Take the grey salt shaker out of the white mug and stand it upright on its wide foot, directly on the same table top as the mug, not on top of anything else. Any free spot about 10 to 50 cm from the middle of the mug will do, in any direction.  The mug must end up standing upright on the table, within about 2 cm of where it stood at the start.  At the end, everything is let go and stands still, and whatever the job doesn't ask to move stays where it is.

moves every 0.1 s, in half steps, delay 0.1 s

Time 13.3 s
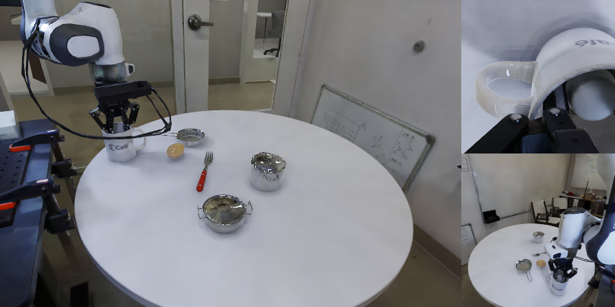C531 R424601431500600500420500440035e401434399

R498498496500500500464
R498498496500500500467
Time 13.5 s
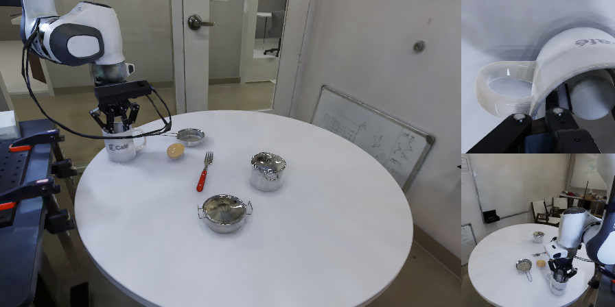C531 R424601431500600500420501440032e401434398

R497498495500500500469
R489494492498500501469
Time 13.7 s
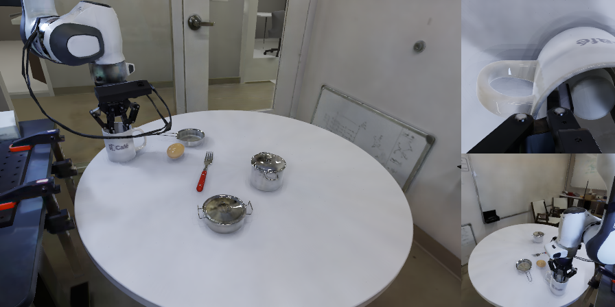C531 R424600431501600500420501440031e401434398

R482492491498500501469
R479476493
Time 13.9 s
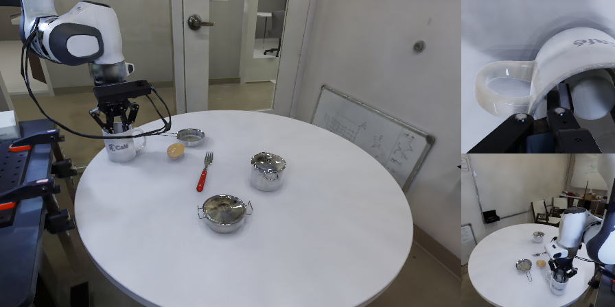C531 R424600431500600500420500440031e400434398

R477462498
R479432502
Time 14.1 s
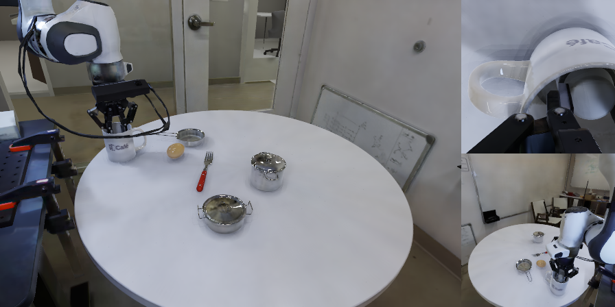C531 R423599430500600500420500440031e400433397

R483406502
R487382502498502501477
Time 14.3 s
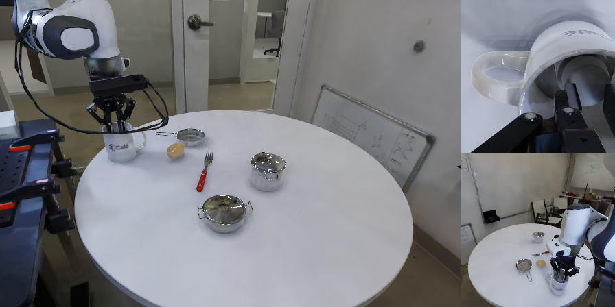C531 R422595431501600501421501439017e397430395

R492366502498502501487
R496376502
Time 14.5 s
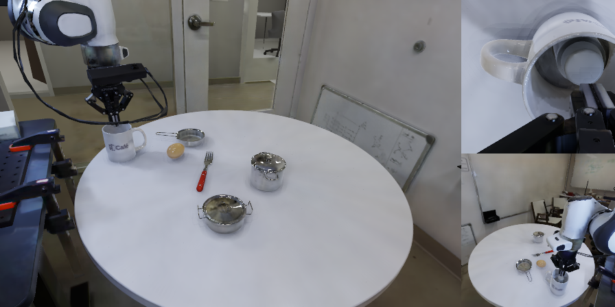C531 R422588432501600501421501439001e393424389

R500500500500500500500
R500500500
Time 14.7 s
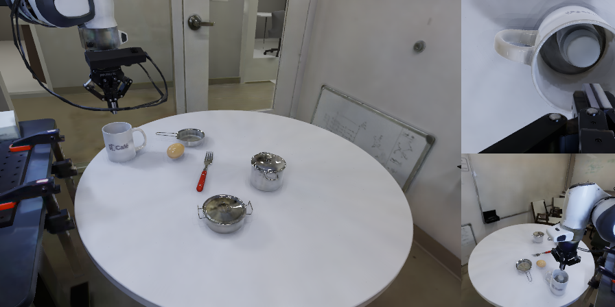C531 R423579433501600502421502439000e389420383

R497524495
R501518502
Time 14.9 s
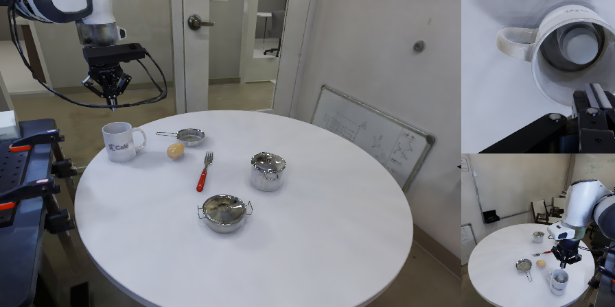C531 R422579432501600502421502439000e388419382

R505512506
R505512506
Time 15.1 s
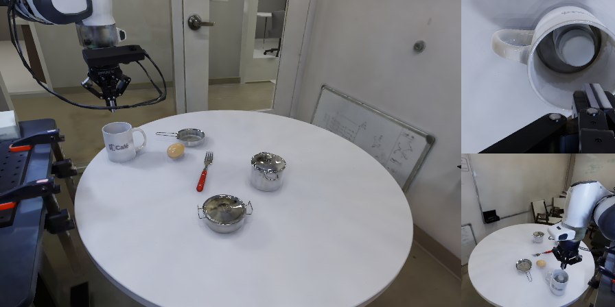C531 R422579432501600501421501439000e388419382

R505512506
R505518506498504501536
R507522505498508501536
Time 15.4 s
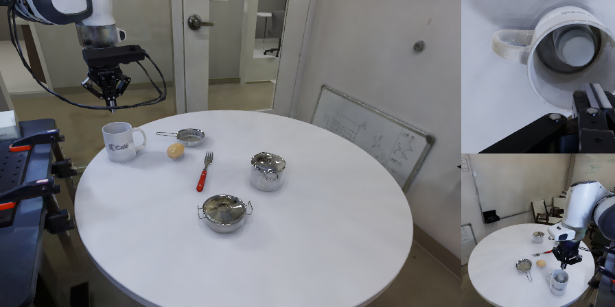C531 R422579431501600501421501439001e388419382

R508524507498510501533
R510526511498514501524
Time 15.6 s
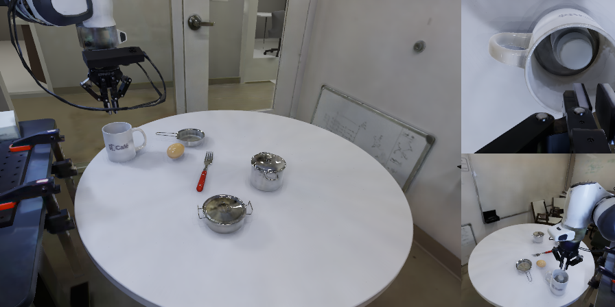C531 R422580431500600501420501440012e388419383

R508526512498516501514
R509526513500516500505
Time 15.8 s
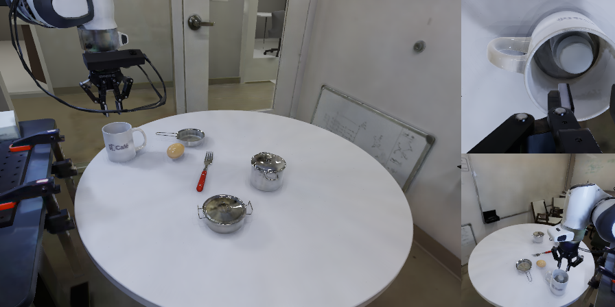C531 R422582431500600500418500442033e389420384

R506526513500516500500
R506528513499518498500
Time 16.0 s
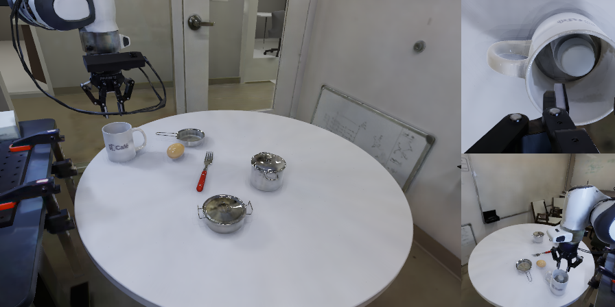C531 R423583431500600500417500445035e390421385

R506526513499516498500
R506526513499516498500
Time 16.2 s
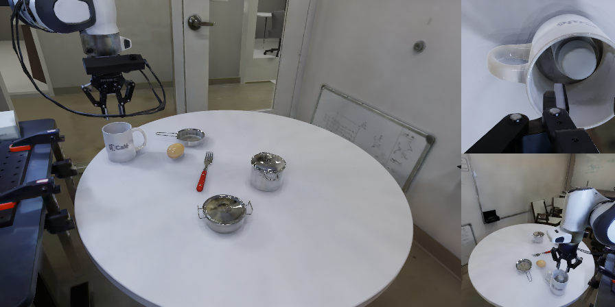C531 R423584431500600500415500448035e391422386

R506526513500518500500
R506524513500516500500
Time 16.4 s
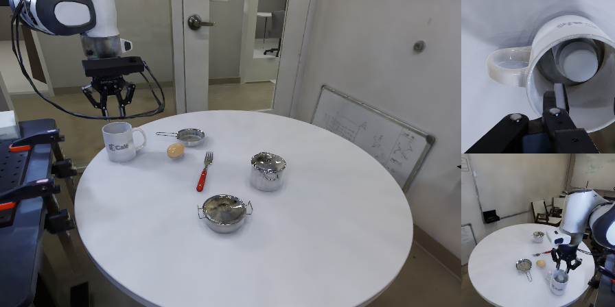C531 R423585431500600500413500450035e391423388

R506526513500518500500
R505526511500518500500
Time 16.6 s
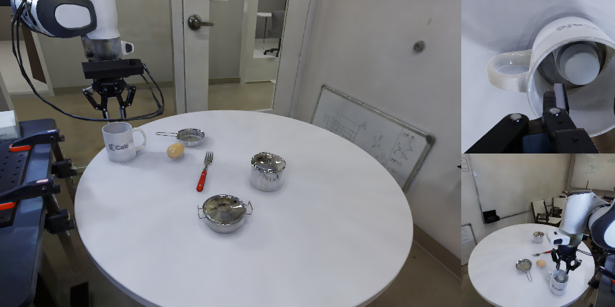C531 R423587431500600500412500453035e392423389

R504526512500516500500
R502526513500516500500
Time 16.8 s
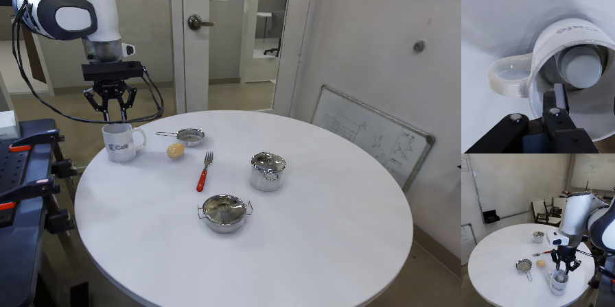C531 R424588430500600500410500456035e392424390

R503528514500518500500
R501526515500516500500
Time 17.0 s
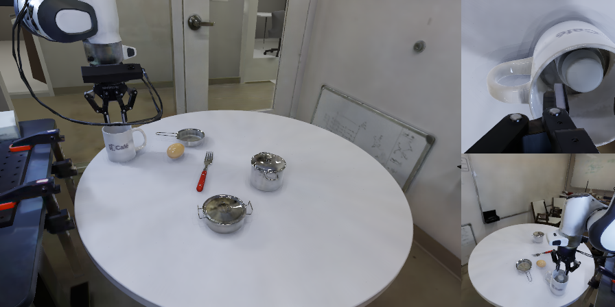C531 R424589430500600500409500459035e393425391

R499526516502518499500
R499528516502518499500
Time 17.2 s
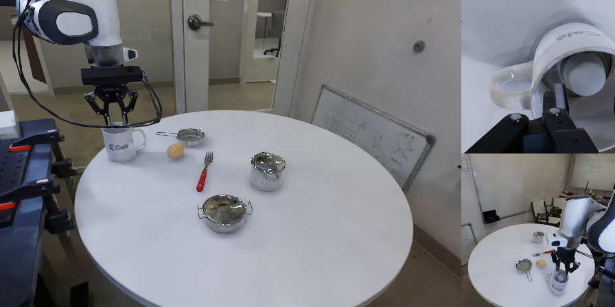C531 R424590430500600500407500462035e394426392

R496526515500516500500
R498528514500512500500
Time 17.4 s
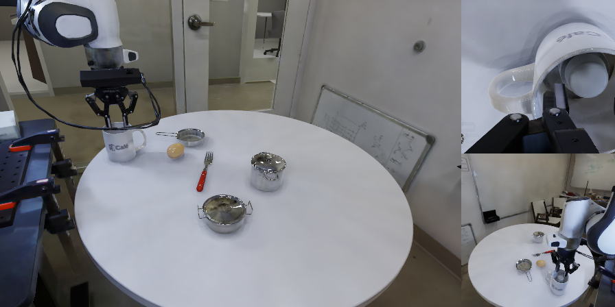C531 R424591430500600500406500466035e394427393

R498528514500508500500
R498528514500506500500
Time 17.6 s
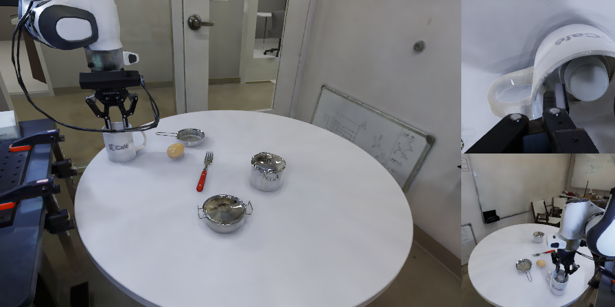C531 R424593430500600500405500468035e395428394

R497528513
R497530513
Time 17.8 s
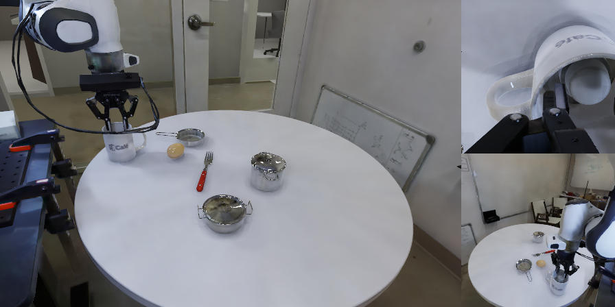C531 R424594430500600499405500468035e395429395

R499528512
R501530511
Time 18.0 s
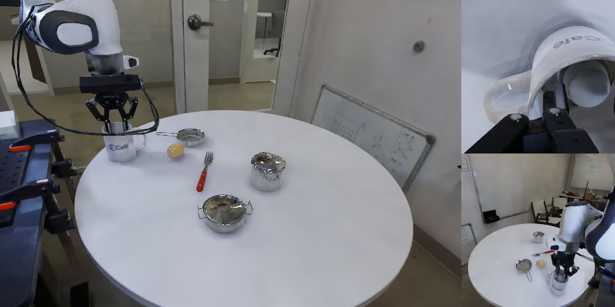C531 R424595430500600499405500468035e396430396

R501530511
R501530511
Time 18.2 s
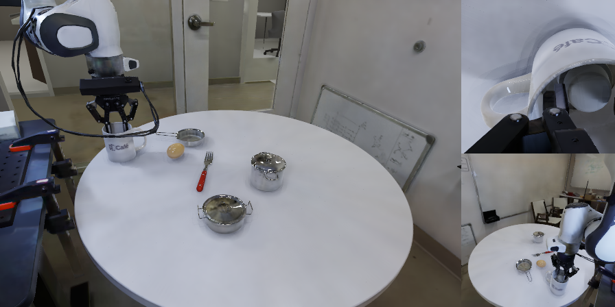C531 R424597430500600499405500468035e397431397

R501530511
R501530511
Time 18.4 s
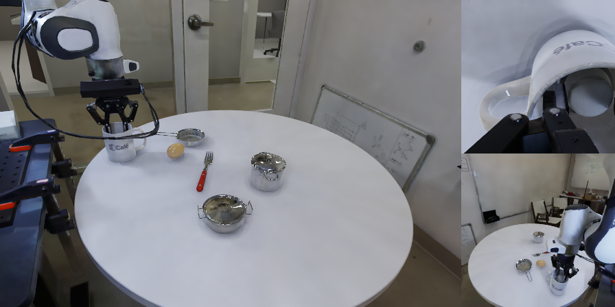C531 R424598429501600499405500468035e397432398

R501530511
R501524511
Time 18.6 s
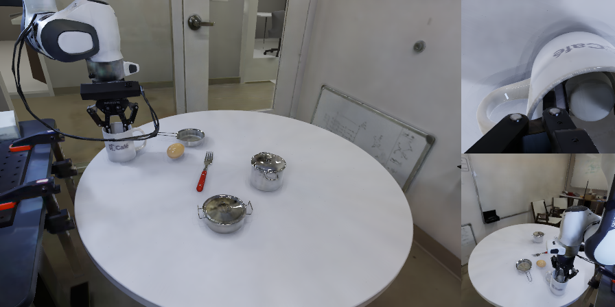C531 R424599429501600499405500468035e398433399

R501518511
R499514512
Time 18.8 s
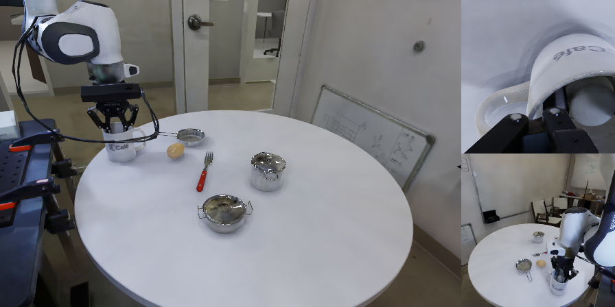C531 R424600429501600499405500468035e399434400

R500510513
R501508511
